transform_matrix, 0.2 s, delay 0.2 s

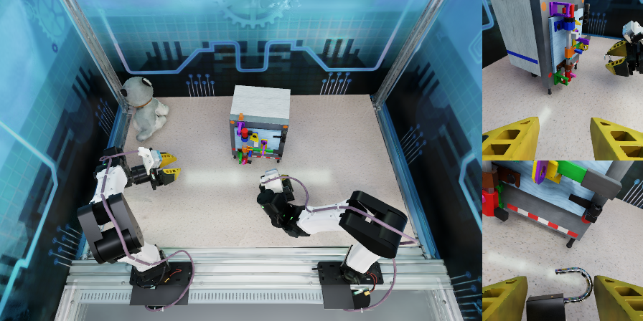R 300 -75 89, 93 0 -37, 13 -93 33, 50. L 306 259 190, 42 -88 -21, -90 -43 0, 40. Camera -151 34 984, 51 1 -86, 0 -100 -1
right matrix: 0.347 0.132 0.928 0.300 0.357 -0.934 0.000 -0.075 0.867 0.332 -0.372 0.089; gripper: 0.050
left matrix: 0.091 -0.903 0.419 0.306 -0.192 -0.429 -0.882 0.259 0.977 0.000 -0.213 0.190; gripper: 0.040

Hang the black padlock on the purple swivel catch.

right matrix: 0.176 0.013 0.984 0.332 0.024 -1.000 0.009 -0.044 0.984 0.022 -0.176 0.126; gripper: 0.008
left matrix: 0.091 -0.904 0.419 0.306 -0.193 -0.428 -0.883 0.259 0.977 0.000 -0.214 0.190
